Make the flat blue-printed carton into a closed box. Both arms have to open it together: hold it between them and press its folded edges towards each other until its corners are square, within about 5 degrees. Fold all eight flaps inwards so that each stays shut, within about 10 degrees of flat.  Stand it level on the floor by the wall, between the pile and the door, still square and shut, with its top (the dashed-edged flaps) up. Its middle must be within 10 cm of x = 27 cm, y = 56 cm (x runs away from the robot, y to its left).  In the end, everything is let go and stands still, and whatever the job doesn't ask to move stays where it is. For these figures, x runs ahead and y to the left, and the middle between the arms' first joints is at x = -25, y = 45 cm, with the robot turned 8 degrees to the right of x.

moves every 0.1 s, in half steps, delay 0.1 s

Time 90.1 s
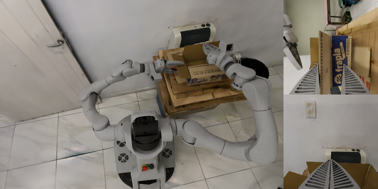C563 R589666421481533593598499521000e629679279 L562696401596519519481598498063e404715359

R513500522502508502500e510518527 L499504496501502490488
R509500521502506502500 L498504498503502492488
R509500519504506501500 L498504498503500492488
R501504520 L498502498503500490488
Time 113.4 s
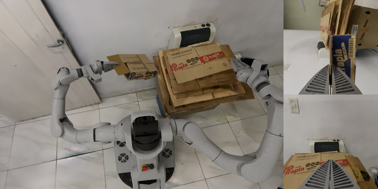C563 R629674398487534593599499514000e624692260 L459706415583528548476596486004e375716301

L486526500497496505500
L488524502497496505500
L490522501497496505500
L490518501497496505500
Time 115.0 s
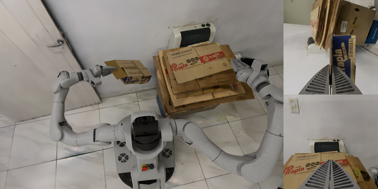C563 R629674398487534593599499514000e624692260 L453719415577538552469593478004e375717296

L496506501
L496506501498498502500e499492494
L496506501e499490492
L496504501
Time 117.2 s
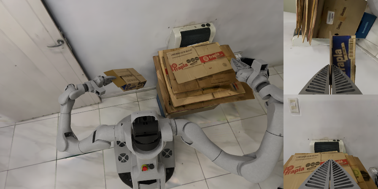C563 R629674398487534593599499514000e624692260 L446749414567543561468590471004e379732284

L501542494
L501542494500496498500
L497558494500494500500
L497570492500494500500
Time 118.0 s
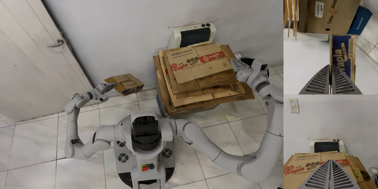C563 R629674398487534593599499514000e624692260 L443772413560545566470589467004e387744276

L501540494
L499542494500494498500
L495558497500492500500
L497570492500492498500
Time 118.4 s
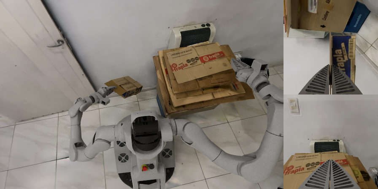C563 R629674398487534593599499514000e624692260 L442783413556546569471589465004e391750272

L499540496
L501542494500496498500
L497558496500494500500
L497570494498492500500
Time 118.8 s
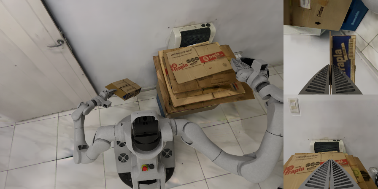C563 R629674398487534593599499514000e624692260 L440795412553546571472589463004e396754269

L499540496
L504542499
L506560501
L507566503500498498500
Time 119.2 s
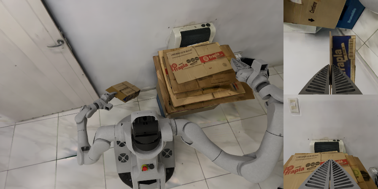C563 R629674398487534593599499514000e624692260 L440807412550547572473588461004e400758268

L505536505
L507536505
L507554507
L509566507
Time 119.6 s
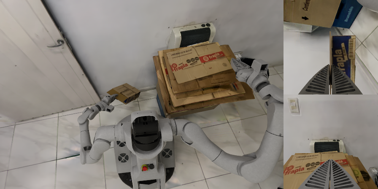C563 R629674398487534593599499514000e624692260 L440818412550548573473588461004e403760270

L507536507
L507536507
L507554509
L509566509
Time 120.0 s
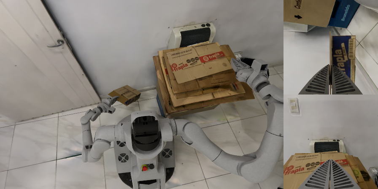C563 R629674398487534593599499514000e624692260 L441830413550548573473588461004e404763273

L505536509
L503536510
L504554512
L503566510
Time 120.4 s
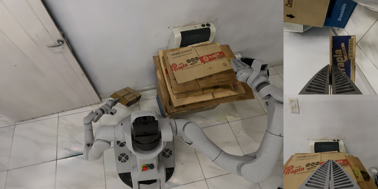C563 R629674398487534593599499514000e624692260 L442841414550547572473588461004e405764277

L500536512
L498536512
L502554514
L502566512
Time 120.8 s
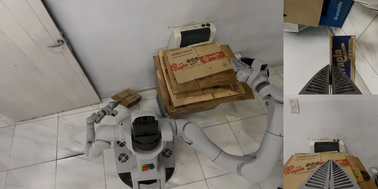C563 R629674398487534593599499514000e624692260 L443853414551547572474588461004e405766283

L496534515
L496534515
L502554514
L500548512
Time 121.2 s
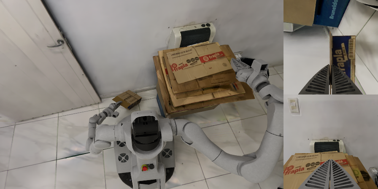C563 R629674398487534593599499514000e624692260 L444865415551547572474588461004e405767291

L493530511
L492532503
L484536486
L475528477
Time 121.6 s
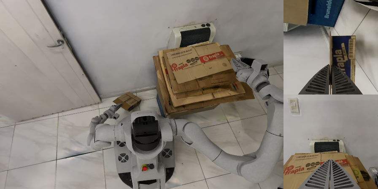C563 R629674398487534593599499514000e624692260 L443874414551547572474588461004e406767300

L472524474
L474520475
L474518475
L474520473498500502500
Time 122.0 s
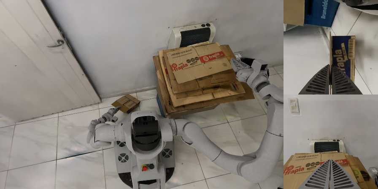C563 R629674398487534593599499514000e624692260 L438879408551547572474588461004e405766303

L471524470485500510500
L471526464476500518500
L479528454473500520500
L487534453468502519500
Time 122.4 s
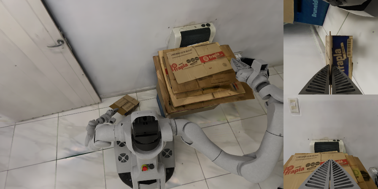C563 R629674398487534593599499514000e624692260 L431885402545560567466580451004e403765297

L493532463468502519500e498498474
L494528473470502518500
L491532479471500520500
L494530487472500518500
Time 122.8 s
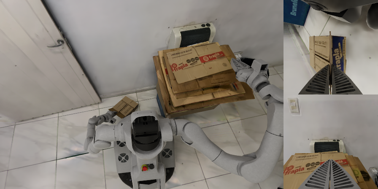C563 R629674398487534593599499514000e624692260 L428893394534580549455560434004e403765292

L502514502483500510500
L505510505489500508500
L506516501489500508500
L503516504489500506500
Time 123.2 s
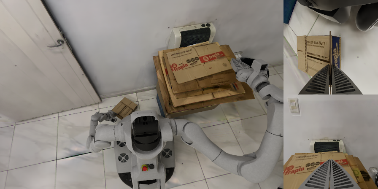C563 R629674398487534593599499514000e624692260 L426898392526589538450546427004e406767295

L501512504491500505500
L501508504493500505500
L502508502493500505500
L500508502493500505500
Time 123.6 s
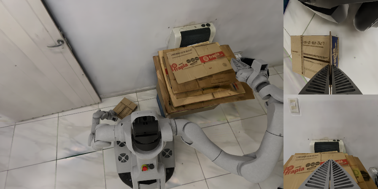C563 R629674398487534593599499514000e624692260 L426901391522592532448539424004e407768299

L500508500493500505500
L498510500493500507500
L498508500493500505500
L500504502
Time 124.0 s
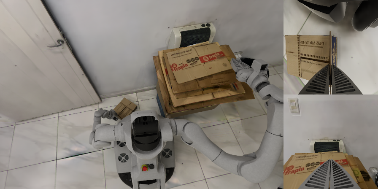C563 R629674398487534593599499514000e624692260 L425903391518595526447532421004e409768302

L503500504
L504500501
L504500501
L504500501
L504500501
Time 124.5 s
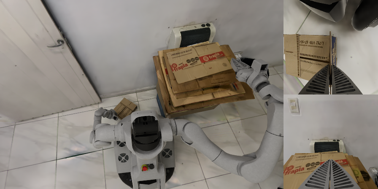C563 R629674398487534593599499514000e624692260 L425903391518595526447531421004e409769303

hold
hold
hold
hold
L500500500500506500500
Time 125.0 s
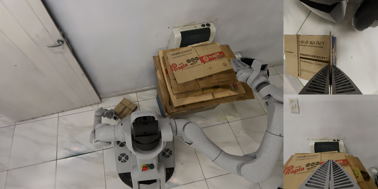C563 R629674398487534593599499514000e624692260 L426903391518595525447531421004e409768304

L498500500500510500500
L492498503500510502500
L492498503500512502500
L496498503502508500500
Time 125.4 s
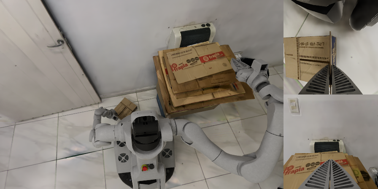C563 R629674398487534593599499514000e624692260 L426903391520595524441531425004e408768306

L494498503
L496500501
hold
L496498501
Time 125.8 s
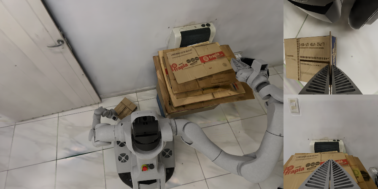C563 R629674398487534593599499514000e624692260 L426903391520595524440531427004e407767307

L496498501
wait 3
L500504500
L500508500
L498508500500498500521
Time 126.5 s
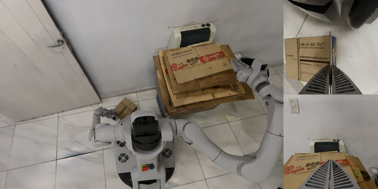C563 R629674398487534593599499514000e624692260 L426903391521595524440532427004e407767307

L500504500498500500521
L500500500500500500513
L500500500500500500500
L499504496
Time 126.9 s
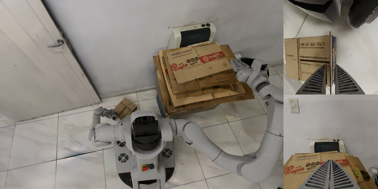C563 R629674398487534593599499514000e624692260 L425903391521595524440532427023e407767307

L499504496
hold
hold
L517474520500500500522
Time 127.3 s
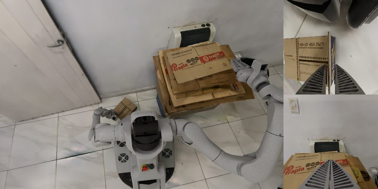C563 R629674398487534593599499514000e624692260 L425904391520595524440531427023e407767307

L534446540500500500522
L530462528500500498511
L515490506
L504498499
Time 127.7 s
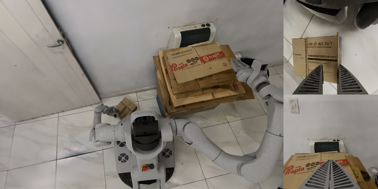C563 R629674398487534593599499514000e624692260 L429897396520595524439531427044e408767307

hold
L504500501
hold
hold
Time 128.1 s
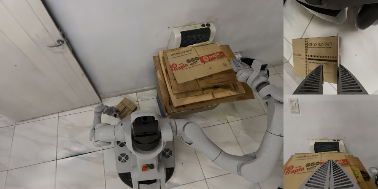C563 R629674398487534593599499514000e624692260 L429897395520595523440531427044e409768307

L517492518502498500506
L531484536502496500506
L541494547502484500500
L543508546502476500500
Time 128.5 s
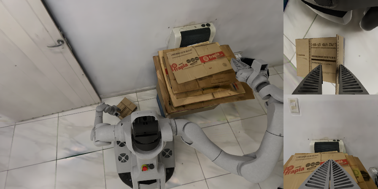C563 R629674398487534593599499514000e624692260 L433896399520595524442531425049e411769308

L538528529500470500494
L526542512500468502494
L518548495500470500488
L514552482500472500488
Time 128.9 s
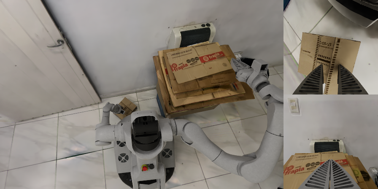C563 R629674398487534593599499514000e624692260 L440902405514595529461532414038e420773309

L505544475498478500488
L502536471498482500488
L496526484500490502488
L498520488500496502488
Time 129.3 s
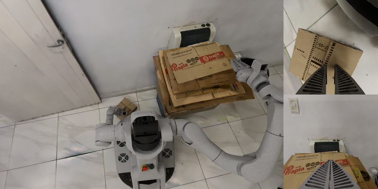C563 R629674398487534593599499514000e624692260 L441909402511595530472532409020e425775308

L497512494500500502492
L498508498e493496511
L494484499
L481462497
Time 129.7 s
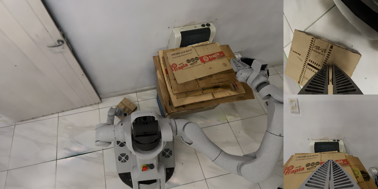C563 R629674398487534593599499514000e624692260 L442910400510595530472532409009e425775307

L479436477500498502515
L478416461498500500515
L476404459498502500520
L473400465500502500514
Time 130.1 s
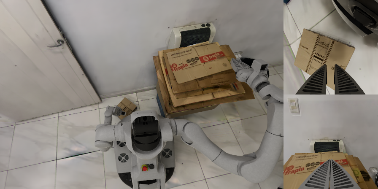C563 R629674398487534593599499514000e624692260 L437895397510595530473532409025e423775295

L483442478500502502507
L494488487
L499502492
L497502494
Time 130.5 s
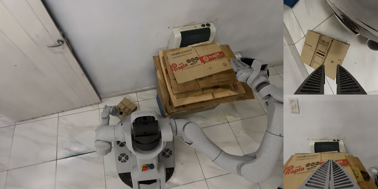C563 R629674398487534593599499514000e624692260 L435885394510595530472532409035e421775288

L497502496
L497502496
L495502497
L496502499
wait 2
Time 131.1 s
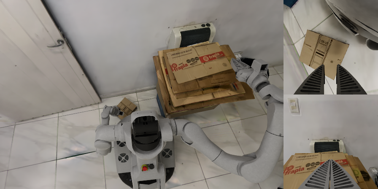C563 R629674398487534593599499514000e624692260 L435885394510595530472532409035e421775287

hold
hold
hold
hold
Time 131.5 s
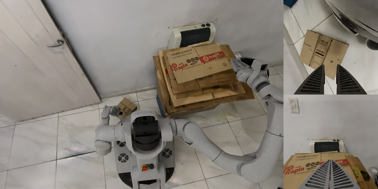C563 R629674398487534593599499514000e624692260 L435885394509595530472531409035e421775287

hold
hold
hold
hold
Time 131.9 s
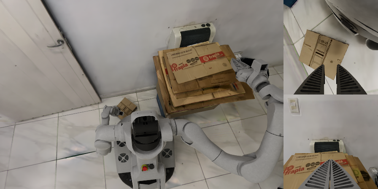C563 R629674398487534593599499514000e624692260 L435885394509595530472531409035e421775287

hold
hold
hold
hold
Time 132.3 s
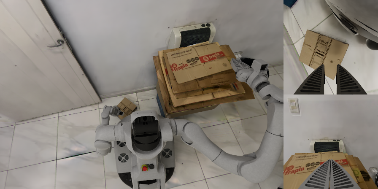C563 R629674398487534593599499514000e624692260 L435885394509595530472531409035e421775287

done
